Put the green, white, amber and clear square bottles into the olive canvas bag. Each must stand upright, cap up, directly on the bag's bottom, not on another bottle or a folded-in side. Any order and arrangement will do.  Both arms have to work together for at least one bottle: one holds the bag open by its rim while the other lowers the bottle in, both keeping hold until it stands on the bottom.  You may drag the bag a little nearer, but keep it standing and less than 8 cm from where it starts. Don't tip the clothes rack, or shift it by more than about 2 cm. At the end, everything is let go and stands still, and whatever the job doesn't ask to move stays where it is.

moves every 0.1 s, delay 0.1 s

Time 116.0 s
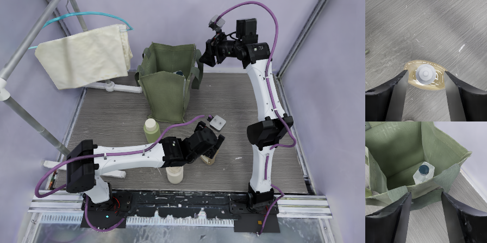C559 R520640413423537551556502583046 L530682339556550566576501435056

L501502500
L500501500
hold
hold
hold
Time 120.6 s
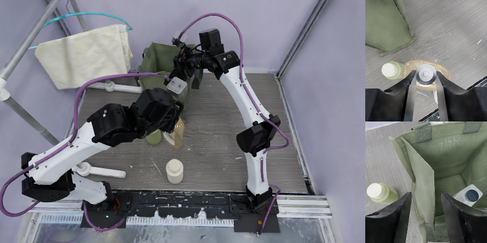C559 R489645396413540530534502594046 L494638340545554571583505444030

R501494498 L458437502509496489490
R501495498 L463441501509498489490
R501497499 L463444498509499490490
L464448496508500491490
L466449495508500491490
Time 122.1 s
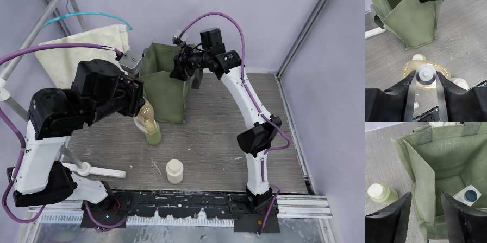C559 R489644395413539530534501594046 L470618342539551577588505453030

L495471499508502491490
L498472498508503492490
L501473498508503491490
L501473499509503491490
L500473499509502491490
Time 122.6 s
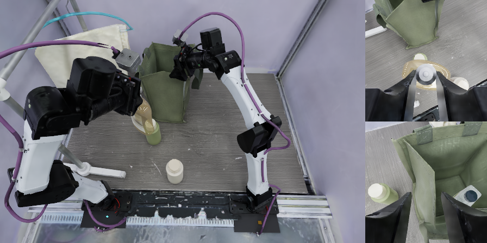C559 R489644395413539530533501594046 L468617342539551577588505453030

L500473500509502491490
L500474500508501491490
L500477500507501492490
L501484501505500494490
L503493502503500497490
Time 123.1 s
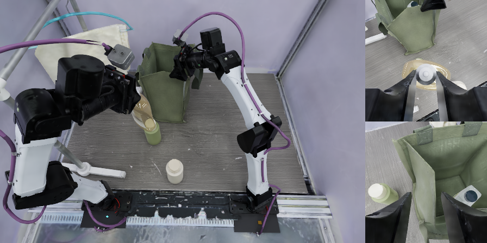C559 R489643395413539530533501594046 L467611341543543579587502451030

L504500503
L504504503
L503505503
L502506502
L502505501
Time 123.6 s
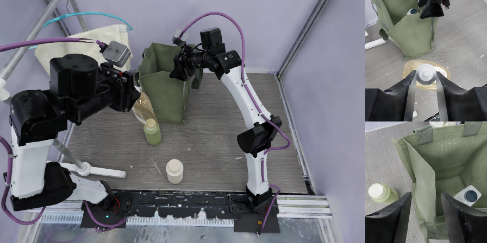C559 R489643395413539530533501594046 L468609342544540580587501451030

L502505501
L501505501
L501504501
L500503501
hold
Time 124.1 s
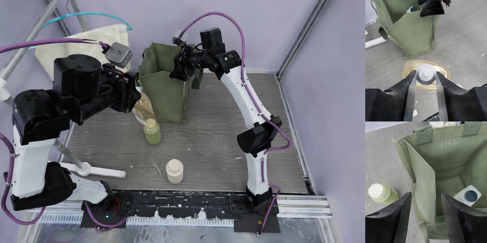C559 R489643395413539530533501594046 L468611342544542580587502451030

hold
R496510502499500497494
R493518503498500495494
R491527504498500493495
R488539505496500490500
R489541496501501490500
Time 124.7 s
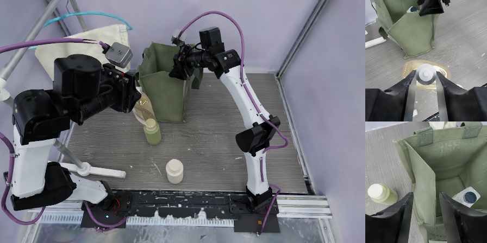C559 R488645395413541529532500595040 L468611342544542580587502451030

R491536488506502490500
R497527476515503493500
R500524463517502495500
R505528465520502498500
R509527475523503501500
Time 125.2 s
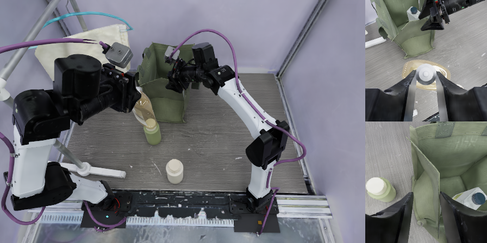C559 R484652381414540532527484595040 L468611342544542580587502451030

R511526483525504503500
R511525486527504504500
R510523484527503505500
R509522482527502505500
R509521481527502505500
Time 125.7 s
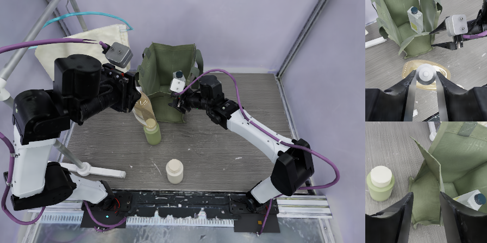C559 R488661369410524538525457587040 L468611342543542580587502451030

R510518484525502506500
R508514490520503505500
R506502492520502506500
R504492492520501507500
R505492490518501507500
